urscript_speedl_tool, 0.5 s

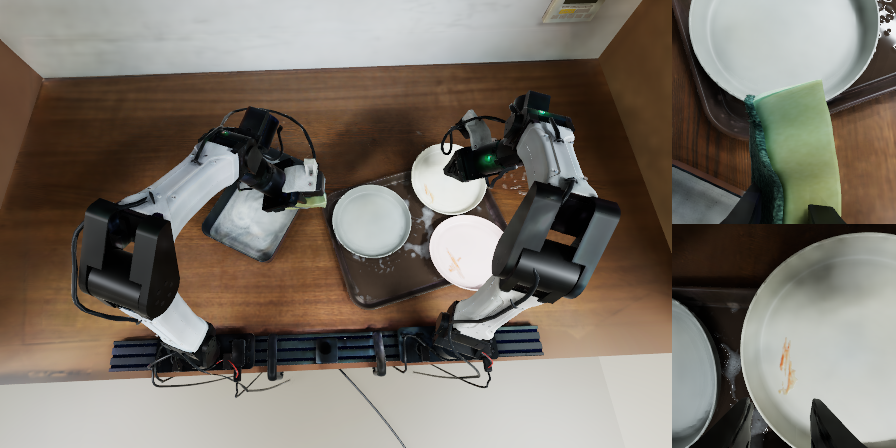R 252 726 409, -42 87 25, 88 32 36, 28. L -72 729 336, 57 82 -3, -4 -1 -100, 18. Camera 843, -1 93 36, 100 1 0

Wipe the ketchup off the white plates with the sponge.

speedl(in_tool([0.049, 0.094, -0.030, 0.07, 0.09, -0.23]), a=5) # right
rq_move(177) # right
speedl(in_tool([0.000, 0.000, 0.000, 0.00, 0.00, 0.00]), a=5) # left
rq_move(224) # left
